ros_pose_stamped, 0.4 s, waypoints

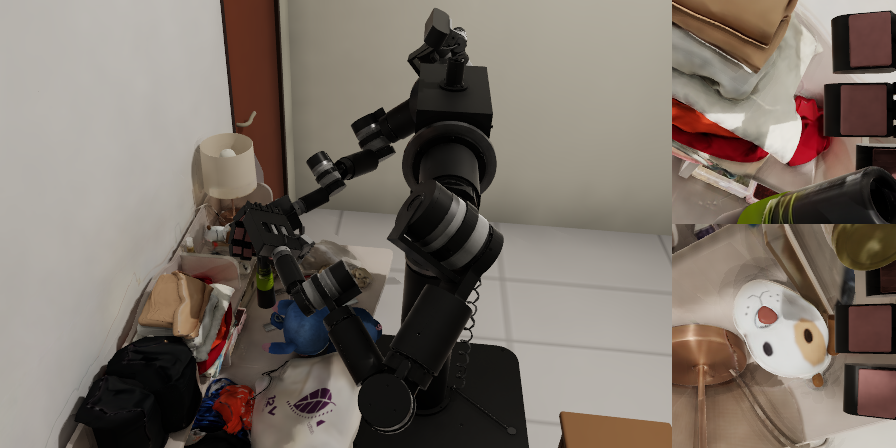R 553 -46 189, 22 40 -89, 97 3 25, 36, tips -25 91 162, -27 141 169, -40 146 131, -36 167 106. L 453 235 367, -15 -78 -61, -95 27 -11, 25, tips -21 -99 156, -29 -138 154, -41 -139 116, -40 -158 90. Camera 78 1552 1392, 11 -82 -56, -99 -14 0
right_pose: {position: {x: 0.5526, y: -0.0456, z: 0.1893}, orientation: {x: -0.656, y: -0.717, z: -0.229, w: 0.056}}
right_gripper: {position: 0.0361}
right_thumb: {thumb_x: -0.0253, thumb_y: 0.0912, thumb_z: 0.1617}
right_index: {index_x: -0.0265, index_y: 0.1415, index_z: 0.1687}
right_middle: {middle_x: -0.0396, middle_y: 0.1463, middle_z: 0.1306}
right_ring: {ring_x: -0.0363, ring_y: 0.1671, ring_z: 0.1060}
left_pose: {position: {x: 0.4527, y: 0.2349, z: 0.3668}, orientation: {x: 0.519, y: -0.731, z: 0.306, w: 0.320}}
left_gripper: {position: 0.0248}
left_thumb: {thumb_x: -0.0209, thumb_y: -0.0992, thumb_z: 0.1557}
left_index: {index_x: -0.0289, index_y: -0.1381, index_z: 0.1544}
left_middle: {middle_x: -0.0414, middle_y: -0.1393, middle_z: 0.1158}
left_ring: {ring_x: -0.0401, ring_y: -0.1580, ring_z: 0.0903}

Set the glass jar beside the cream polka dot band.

right_pose: {position: {x: 0.4191, y: -0.0507, z: 0.1599}, orientation: {x: -0.646, y: -0.727, z: -0.228, w: 0.058}}
right_gripper: {position: 0.0352}
right_thumb: {thumb_x: -0.0250, thumb_y: 0.0913, thumb_z: 0.1616}
right_index: {index_x: -0.0264, index_y: 0.1417, index_z: 0.1689}
right_middle: {middle_x: -0.0396, middle_y: 0.1465, middle_z: 0.1307}
right_ring: {ring_x: -0.0363, ring_y: 0.1672, ring_z: 0.1061}
left_pose: {position: {x: 0.4529, y: 0.2351, z: 0.3670}, orientation: {x: 0.520, y: -0.731, z: 0.305, w: 0.319}}
left_gripper: {position: 0.0233}
left_thumb: {thumb_x: -0.0207, thumb_y: -0.0992, thumb_z: 0.1559}
left_index: {index_x: -0.0288, index_y: -0.1386, index_z: 0.1548}
left_middle: {middle_x: -0.0416, middle_y: -0.1387, middle_z: 0.1154}
left_ring: {ring_x: -0.0402, ring_y: -0.1577, ring_z: 0.0901}
